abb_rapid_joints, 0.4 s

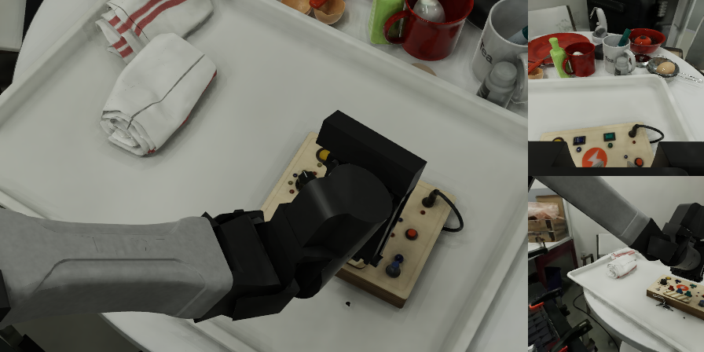R joints -31 130 90 12 -27 -14, 550 -248 110, 91 -1 -41, -1 -100 1, 26. Camera 169 -383 817, 41 31 -86, 60 -80 0
MoveAbsJ [-30.8,129.9,90.1,12.2,-27.3,-14.0], vmax, fine, tool0;
g_MoveTo 25.5;

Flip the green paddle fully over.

MoveAbsJ [-31.1,133.9,91.8,12.2,-27.4,-14.3], vmax, fine, tool0;
g_MoveTo 25.9;
